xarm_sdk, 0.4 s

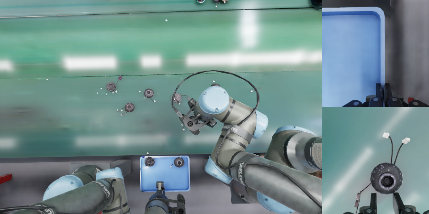R 266 -130 15, 0 -1 -100, 75 66 -1, 25. L -39 30 -23, 14 -10 -99, -99 0 -14, 6. Camera 143 16 862, 19 1 -98, -2 -100 -2
right.set_servo_cartesian([265.6, -130.0, 15.0, -179.7, 0.3, 131.6])
right.set_gripper_position(242)
left.set_servo_cartesian([-39.4, 29.9, -22.5, -172.0, -5.5, -91.0])
left.set_gripper_position(60)

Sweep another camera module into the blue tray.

right.set_servo_cartesian([223.7, -84.5, 15.6, -179.7, 0.2, 131.8])
right.set_gripper_position(235)
left.set_gripper_position(0)
